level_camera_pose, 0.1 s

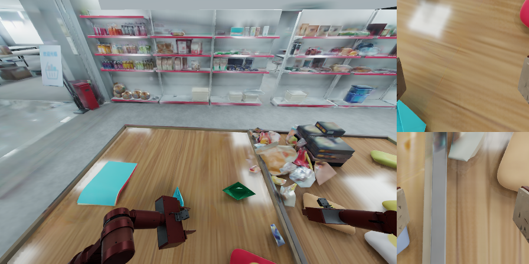R 480 598 250, 6 88 46, 100 -4 -6, 65. L -35 593 219, 60 75 27, 31 9 -95, 70. Base. Head 0 36. Camera 773, 0 59 80, 100 0 0
R620649313506588546600496494065 L491648305560575527531509405070 B500500500 E500500

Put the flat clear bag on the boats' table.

R620649313507588546600496493065 L491648305560575527531509405068 B510501501
